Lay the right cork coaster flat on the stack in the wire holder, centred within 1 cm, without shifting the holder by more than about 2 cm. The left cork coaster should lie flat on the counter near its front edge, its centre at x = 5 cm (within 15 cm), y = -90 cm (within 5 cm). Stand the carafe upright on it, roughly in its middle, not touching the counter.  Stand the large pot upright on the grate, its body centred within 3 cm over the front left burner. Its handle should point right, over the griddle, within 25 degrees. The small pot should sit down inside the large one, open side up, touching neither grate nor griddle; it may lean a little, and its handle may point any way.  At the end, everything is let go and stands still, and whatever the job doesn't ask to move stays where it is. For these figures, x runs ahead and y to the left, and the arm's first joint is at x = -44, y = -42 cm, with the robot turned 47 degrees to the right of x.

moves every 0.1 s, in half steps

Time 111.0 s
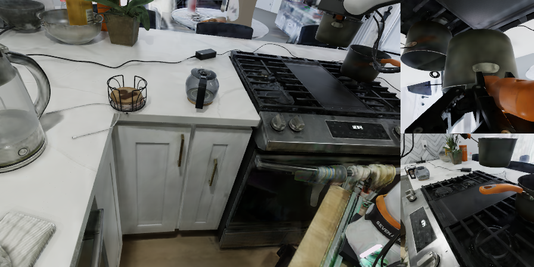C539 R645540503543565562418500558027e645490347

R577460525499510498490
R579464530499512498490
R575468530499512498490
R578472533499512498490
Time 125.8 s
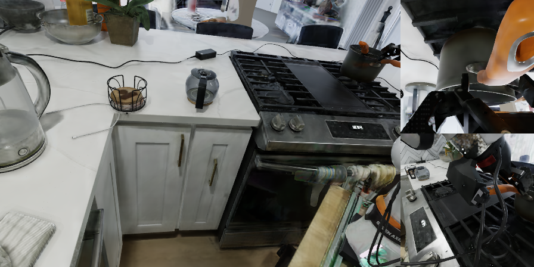C539 R717576506502572569400498504060e656497368

R512530501
R511526499
R511520499
R511514499
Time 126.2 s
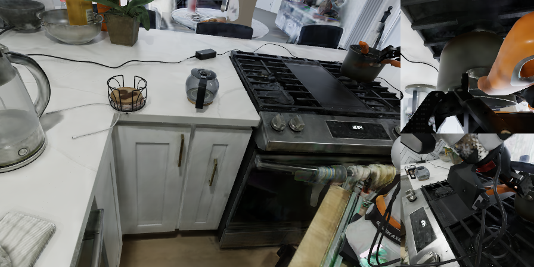C539 R717578506502572569400498504060e656497369

R511512499
R511512499
R506512499
R504510500
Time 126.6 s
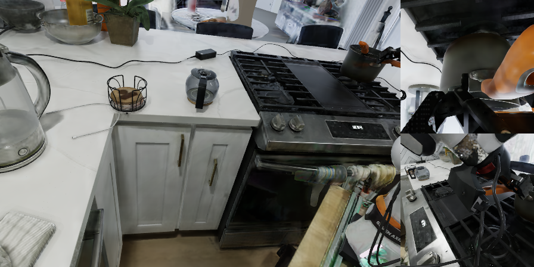C539 R718579506504572569400500506060e656497370

R503504501
hold
hold
hold
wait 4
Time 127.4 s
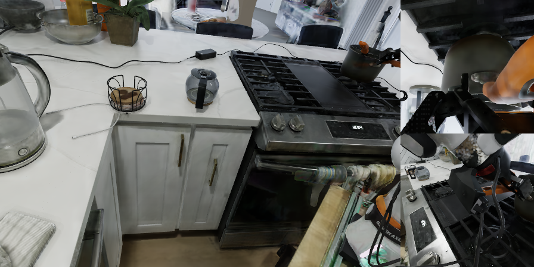C539 R718579506505572569400501506060e656498370

R498498501501498502460
R498498501501498502460
R498498501501500502460
R498498501501500502460
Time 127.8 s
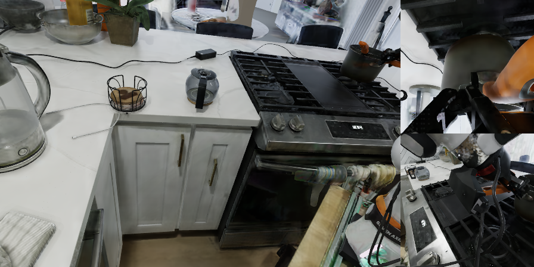C539 R718579506505572569400501506035e656498370

R498498501501500502461
R498498501500500500470
R498498501498500501472
R498498501498500501472
R498498501498500501472
R498498501
R498498501
R498498501
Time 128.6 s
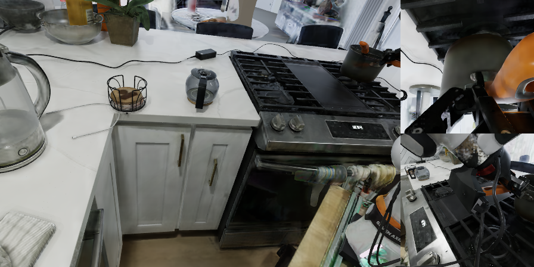C539 R718579506505572569400501506028e656498370

R498500501
R498492501503500501490
R499484503507500501490
R499476503511500499490
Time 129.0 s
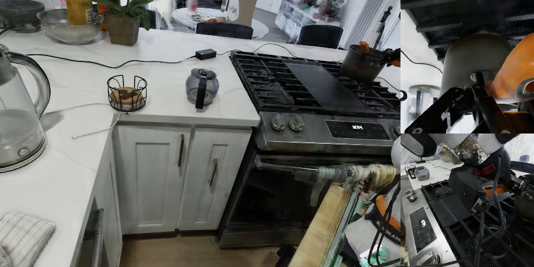C539 R718579506505572569400500506028e656498370

R497468504513500500490
R483456493513500498490
R468444480511500499490
R451434459510484497490
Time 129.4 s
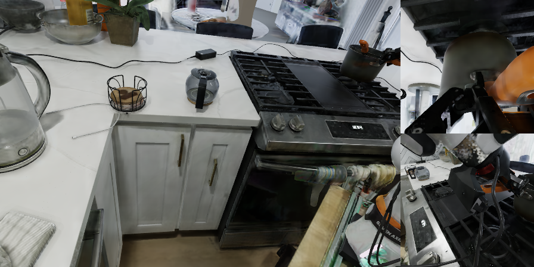C539 R717578506503571570400499505028e656497369

R439428439510472497490
R431428423510458497490
R429432415509450500490
R428432417510446502490
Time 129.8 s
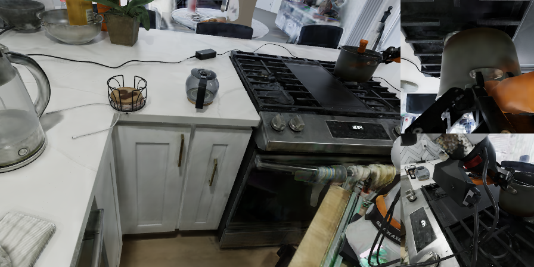C539 R708575498489572568401499485028e655494361

R432432424512446501490
R434432434513448500490
R436428442515448499490
R436426451517448498490
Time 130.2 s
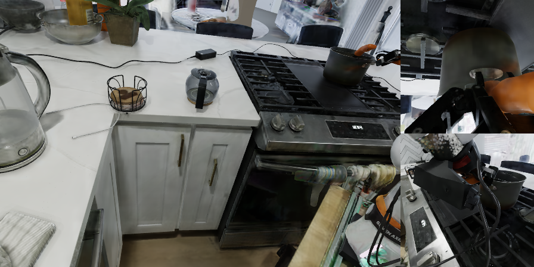C539 R698574488468573561409496458028e655492354

R434424457517448498490
R432424462518450500490
R429424468516450501490
R429424477517450503490
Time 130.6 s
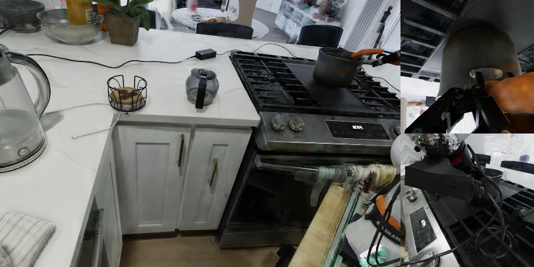C539 R687573481453572550424496435028e655491352

R427426483517450503490
R423430489518450505490
R421434494518448505490
R414442502516448505490
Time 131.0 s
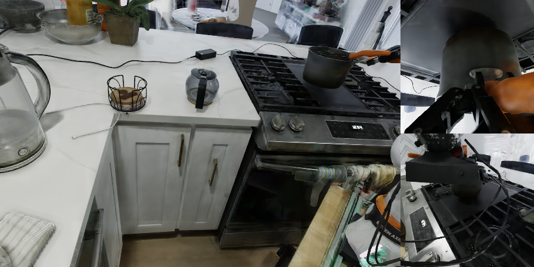C539 R675571476440571536445496417028e655491353

R410448508513448505490
R406454513513448505490
R402458515512448507490
R428458517512464507490
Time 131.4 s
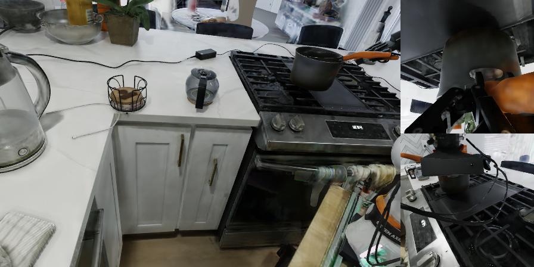C539 R661571474433571519469496405028e654492357

R429460519512464507490
R426462516513462509490
R435458517512468510490
R423464511512470510490
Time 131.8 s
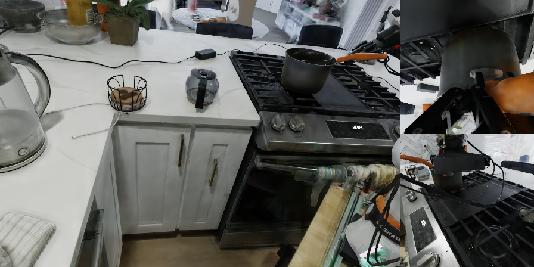C539 R651573473430571507486496401028e653494362

R417468507512472510490
R428466504512478510490
R428470495510486511490
R435472490510492511490
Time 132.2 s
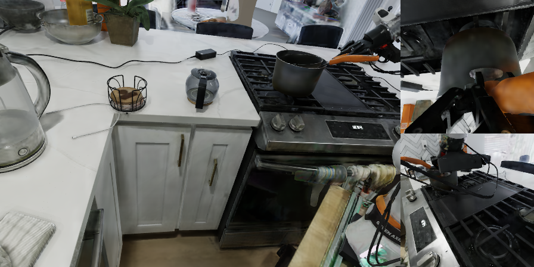C539 R642575473430571499497496400028e652495364

R450470489510498511490
R460478491510500511490
R465484493512502510490
R471482494512504510490
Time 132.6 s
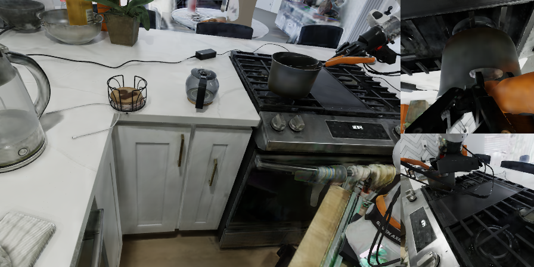C539 R638576471429571497499495400028e651494364

R474492497512504512490
R478500500512504510490
R479504502512504510490
R481502503511504508490
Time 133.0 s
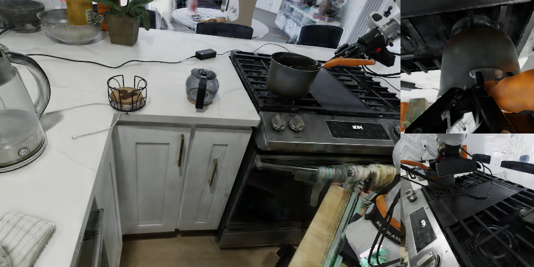C539 R637578470428570498499495400028e651494363

R484504503511504508490
R485506505511504508490
R486510507511504508490
R487514506509504509490
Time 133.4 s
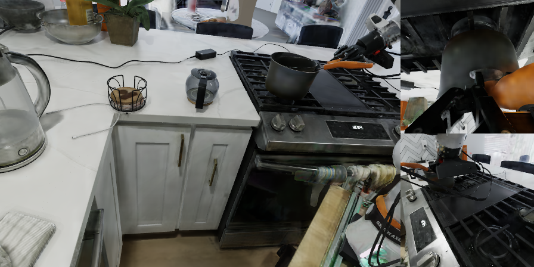C539 R637579470428569498500497400028e651494363

R488514508508504507490
R488510508508506507490
R489508510507506505490
R489508510507506505490
R489508510507506505490
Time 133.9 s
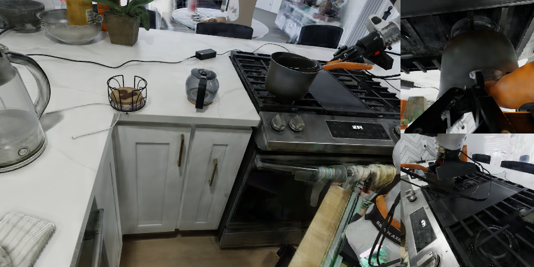C539 R637579470427568498500497400028e651494363

R489508510507506505490
R491508509507504505490
R493508508506504504490
R495508507505504502490
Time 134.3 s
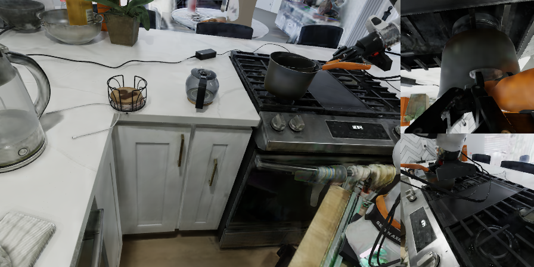C539 R636579470426567499499498400028e651494363

R496508506505502502490
R496508506505502502490
R496508506
R496508506
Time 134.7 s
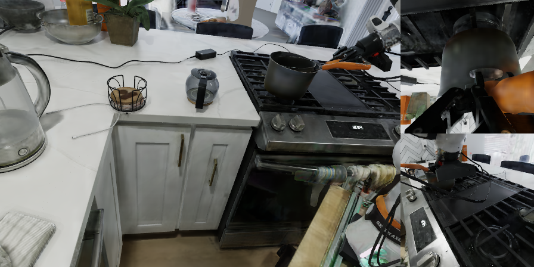C539 R636579470425566500498498400028e651494363

R496508506
R496508506
R496508506504502498532
R496508506504502498532
R496508506504502498532
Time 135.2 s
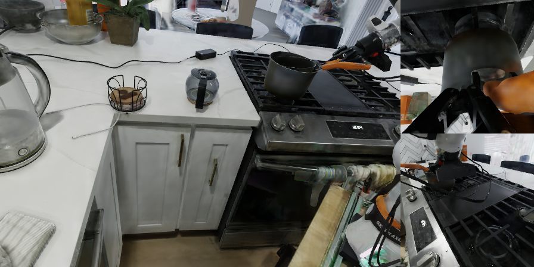C539 R635580471425567501497499400040e651494363

R498508501502500499523
R501506497502500499515
R503506496500500500507
R505504496
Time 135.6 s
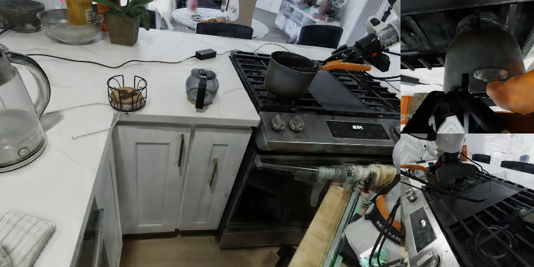C539 R635580471426567502497500400059e651494363

R503502496
hold
hold
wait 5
R506474499
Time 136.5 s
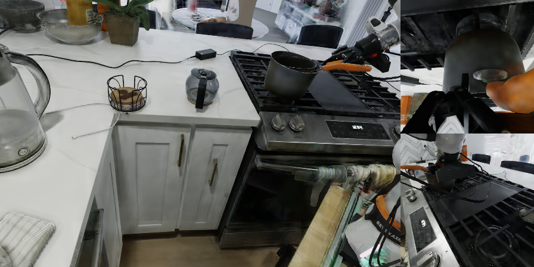C539 R635580471426567502497500400059e651494362

R513448498
R521416498
R530388498
R537374498
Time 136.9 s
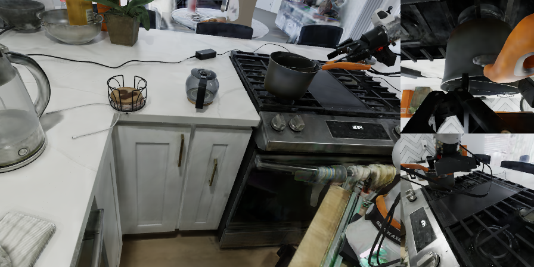C539 R637571471425566504497502400059e652493360

R540370496
R538372495496498495500
R534376497496498495500
R526414498493498495500
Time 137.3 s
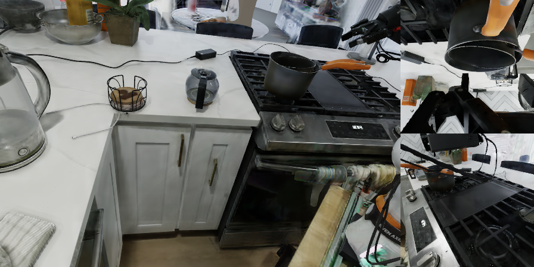C539 R641553471424565505497503400059e652492357

R519450497493498495500
R513480498491498495500
R510492497491498495500
R511494499491498495500
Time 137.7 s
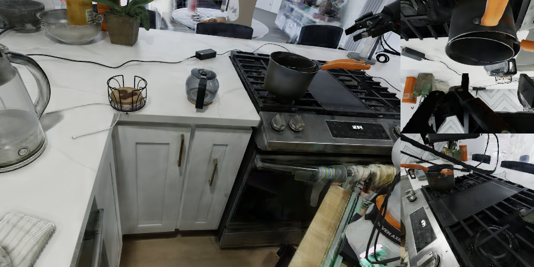C539 R641549470424565504497503400059e652492357

R511494499493500495500
R510494502494500496500
R506496504
R504498505
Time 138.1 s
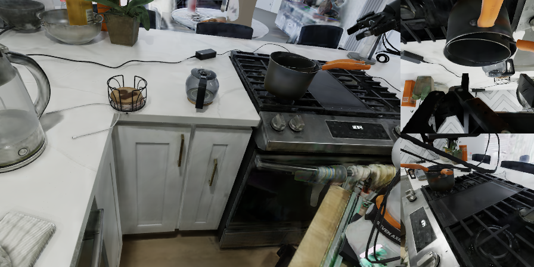C539 R643548470425566502497500400059e653492358

R500502504
hold
hold
hold
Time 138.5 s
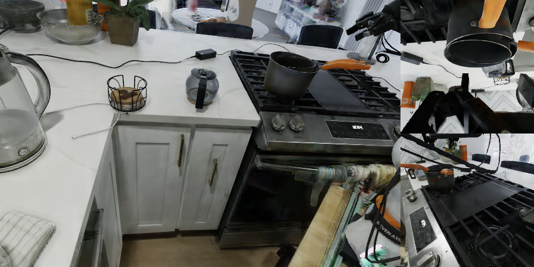C539 R643549471425567502498500400059e653493359

hold
hold
hold
hold
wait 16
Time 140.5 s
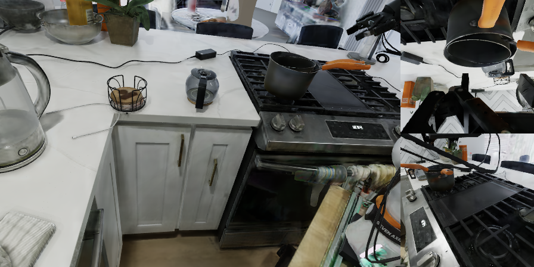C539 R643549471425566502497500400059e653493358

hold
hold
hold
hold
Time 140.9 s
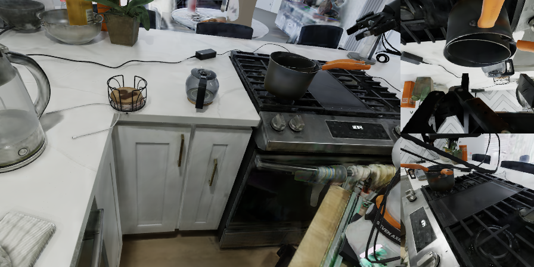C539 R643549470425566502497500400059e653493358

done
